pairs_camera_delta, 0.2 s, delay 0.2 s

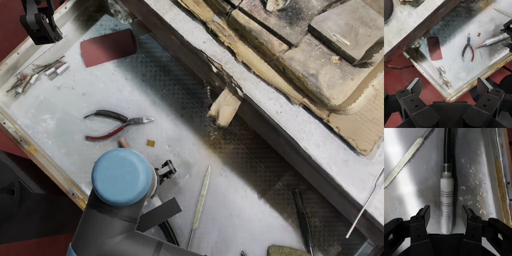R -91 113 876, 1 18 98, -88 47 -8, 48. L -193 -170 625, -1 18 98, 13 98 -18, 85. Camera 950, 0 -18 -98

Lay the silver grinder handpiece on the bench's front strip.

R: position x=-1 y=+4 z=+2 rotation rx=-0.3 ry=-0.1 rz=+0.0 grip=-1 | L: position x=+0 y=+0 z=+0
